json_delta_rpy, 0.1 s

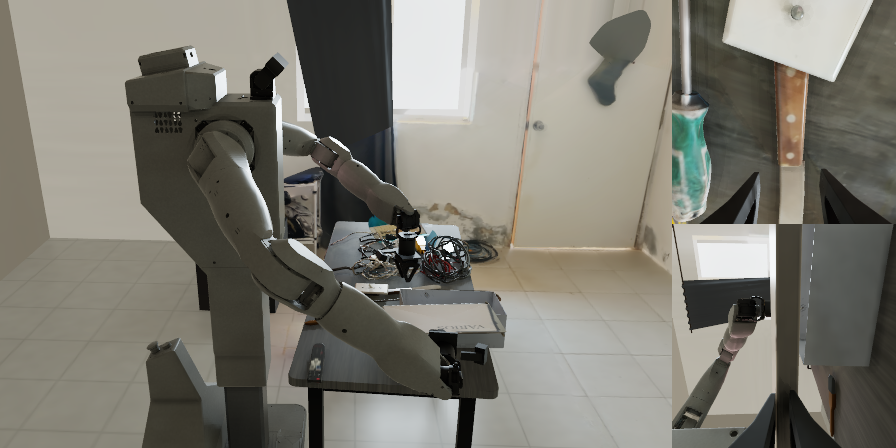R 560 -356 164, 14 99 -4, 0 -4 -100, 9. L 538 203 60, 0 -1 -100, -23 97 -1, 37. Base. Camera 294 -1654 931, 0 94 -34, 100 0 0

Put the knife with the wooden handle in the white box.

{"right": {"grip": 0.00}, "left": {"position": {"x": 0.7, "y": -0.1, "z": -1.5}, "rotation": {"roll": 0.0, "pitch": -0.1, "yaw": 0.0}, "grip": 0.45}}
